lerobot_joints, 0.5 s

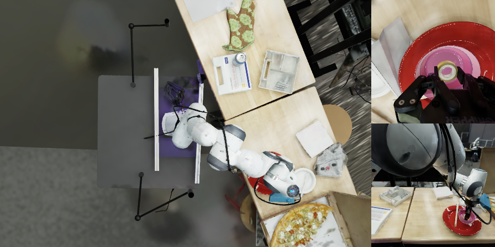R joints -29 18 -3 -116 1 134 -119, 506 -314 30, -1 0 -100, -100 7 1, 45. Camera -68 25 1988, 3 -1 -100, 100 1 3
{"j1.pos": -28.6, "j2.pos": 18.0, "j3.pos": -3.3, "j4.pos": -115.8, "j5.pos": 0.7, "j6.pos": 133.9, "j7.pos": -118.9, "grip.pos": 51}

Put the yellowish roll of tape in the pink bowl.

{"j1.pos": -28.8, "j2.pos": 19.2, "j3.pos": -3.1, "j4.pos": -115.1, "j5.pos": 1.2, "j6.pos": 134.3, "j7.pos": -119.3, "grip.pos": 5}
